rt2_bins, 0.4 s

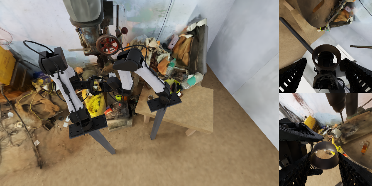R 288 96 450, 75 51 -42, 25 -81 -53, 62. L 285 112 455, 0 -91 -41, 62 -32 71, 93. Camera -341 49 1240, 51 -18 -84, -33 -94 0

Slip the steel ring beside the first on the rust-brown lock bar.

0 128 128 128 128 128 128 197 127 120 125 128 129 128 0
